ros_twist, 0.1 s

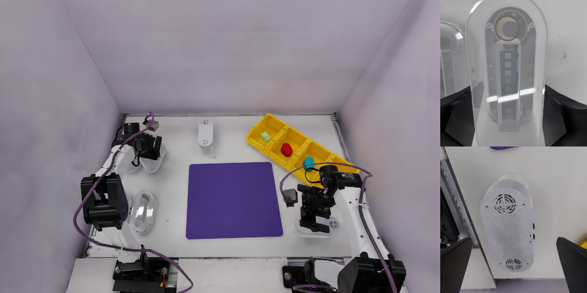R 187 -301 140, -5 27 -96, 99 -9 -8, 94. L 459 344 91, 58 -12 -80, -23 -97 -1, 62. Camera -83 6 989, 55 3 -84, 4 -100 -1

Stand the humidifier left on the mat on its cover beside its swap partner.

right_twist: {linear: {x: -0.027, y: -0.042, z: -0.015}, angular: {x: -0.11, y: -0.08, z: 0.13}}
right_gripper: {position: 0.095}
left_twist: {linear: {x: -0.002, y: 0.000, z: -0.006}, angular: {x: 0.00, y: 0.03, z: 0.00}}
left_gripper: {position: 0.020}
